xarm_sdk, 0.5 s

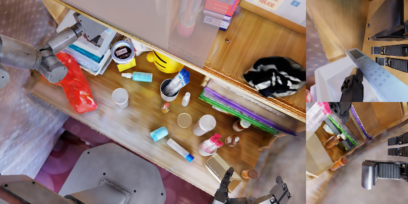R 367 -420 214, 92 2 -38, -14 94 -30, 124, tips -60 -28 152, -103 -170 146, -78 -190 142, -6 -90 64. L 647 338 222, 21 69 -69, 97 -9 21, 41, tips -56 84 127, -68 144 127, -36 146 125, -11 105 33. Camera 247 -128 1093, 23 12 -97, 47 -88 0
right.set_servo_cartesian([367.1, -420.2, 213.6, -141.6, 60.7, -136.8])
right.set_gripper_position(850)
right.move_thumb(-60.5, -28.3, 151.9)
right.move_index(-102.8, -169.6, 146.1)
right.move_middle(-78.3, -189.8, 142.3)
right.move_ring(-5.6, -90.0, 63.8)
left.set_servo_cartesian([646.9, 338.0, 221.6, 163.2, -43.7, 96.6])
left.set_gripper_position(270)
left.move_thumb(-56.5, 84.3, 126.7)
left.move_index(-68.1, 143.5, 127.3)
left.move_middle(-35.7, 145.7, 124.8)
left.move_ring(-11.0, 104.9, 32.9)

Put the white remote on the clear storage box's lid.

right.set_servo_cartesian([365.7, -420.2, 211.6, -141.6, 60.7, -136.8])
right.move_middle(-78.6, -190.2, 142.1)
left.set_servo_cartesian([651.0, 358.2, 218.7, 166.4, -43.2, 98.9])
left.set_gripper_position(261)
left.move_thumb(-56.0, 83.7, 127.1)
left.move_index(-67.9, 142.9, 127.1)
left.move_middle(-35.7, 145.6, 124.8)
left.move_ring(-11.2, 104.9, 32.2)
